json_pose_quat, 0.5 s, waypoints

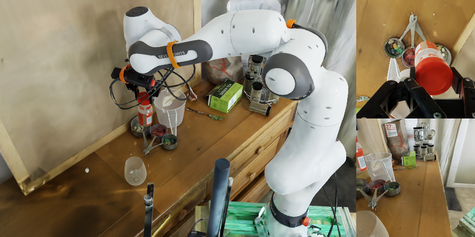R 302 497 234, 2 1 -100, 31 95 2, 52. Camera -651 330 1091, 71 3 -71, 5 -100 0
{"arm": {"position": [0.302, 0.497, 0.234], "rotation": [0.009, 0.157, 0.987, 0.006], "gripper": 0.052}}

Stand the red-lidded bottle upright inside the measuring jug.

{"arm": {"position": [0.392, 0.442, 0.262], "rotation": [0.001, 0.154, 0.988, -0.004], "gripper": 0.011}}
